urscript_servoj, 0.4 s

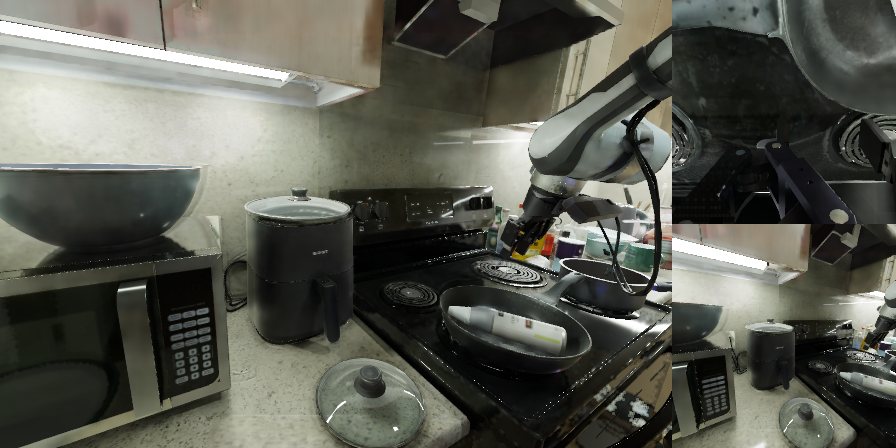R joints -20 -3 -1 -132 10 148 -29, 550 -201 222, 34 -2 -94, -2 100 -3, 55. Camera 163 451 423, 88 -42 -22, -42 -91 3
servoj([-0.3464, -0.0580, -0.0258, -2.3051, 0.1754, 2.5792, -0.5060])
rq_move(94)

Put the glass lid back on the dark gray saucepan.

servoj([-0.2446, -0.1305, 0.0817, -2.3936, 0.1243, 2.5683, -0.3828])
rq_move(81)
